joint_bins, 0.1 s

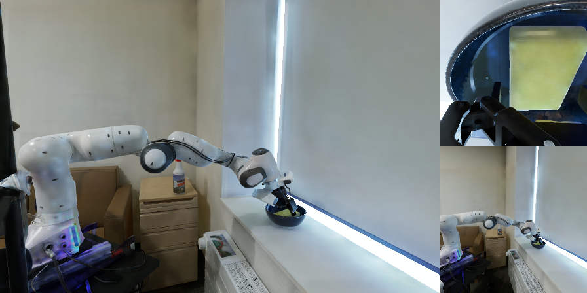R joints -45 81 -6 -35 18 144 -24, 633 -662 101, 41 -29 -86, 57 82 0, 86. Camera -390 -822 528, 88 45 -12, 45 -89 2

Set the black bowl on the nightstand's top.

135 116 123 111 125 132 132 244
